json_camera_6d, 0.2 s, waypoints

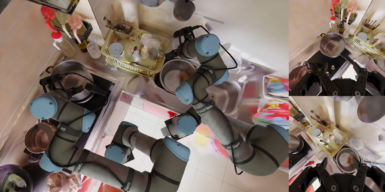R 164 -235 842, -19 -20 96, 92 -37 11, 88. L -369 -26 786, -18 -22 96, 93 -35 9, 88. Camera 1171, 0 -26 -97
{"right": {"position": [0.164, -0.235, 0.842], "rotation": [-0.330, -0.908, -0.260, 0.924, -0.367, 0.106], "gripper": 0.088}, "left": {"position": [-0.369, -0.026, 0.786], "rotation": [-0.317, -0.910, -0.266, 0.932, -0.351, 0.091], "gripper": 0.088}}

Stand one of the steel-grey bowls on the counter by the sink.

{"right": {"position": [0.170, -0.231, 0.842], "rotation": [-0.327, -0.913, -0.245, 0.928, -0.359, 0.101], "gripper": 0.088}, "left": {"position": [-0.363, -0.031, 0.790], "rotation": [-0.305, -0.916, -0.260, 0.937, -0.337, 0.092], "gripper": 0.088}}
